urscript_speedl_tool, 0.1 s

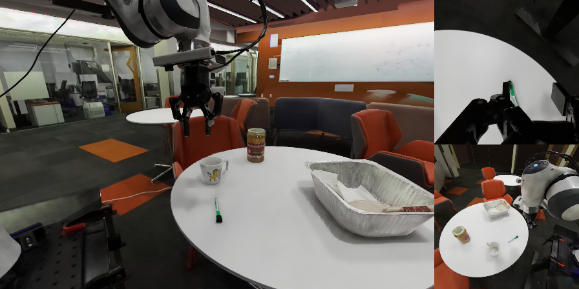R -55 142 520, 1 95 -32, -96 10 27, 55. Camera 422, -1 32 95, 100 3 0

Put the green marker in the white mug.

speedl(in_tool([-0.090, 0.003, 0.070, 0.04, 0.09, -0.24]), a=5)
rq_move(98)
